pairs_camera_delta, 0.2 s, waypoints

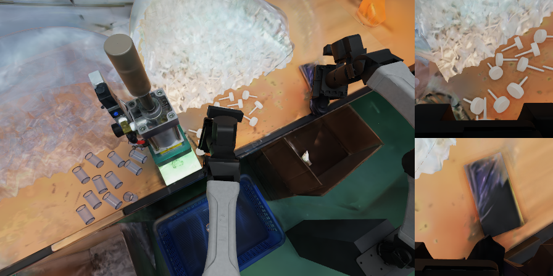R 404 -144 768, 4 -4 100, 100 7 -4, 54. L 1 1 700, -16 -46 87, 96 12 24, 29. Camera 716, 0 -36 -93

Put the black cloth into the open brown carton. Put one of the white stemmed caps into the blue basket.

R: position x=+23 y=+21 z=-36 rotation rx=+2.8 ry=-2.1 rz=-4.1 grip=-41 | L: position x=+11 y=+20 z=-37 rotation rx=+0.1 ry=-0.6 rz=+0.0 grip=-29
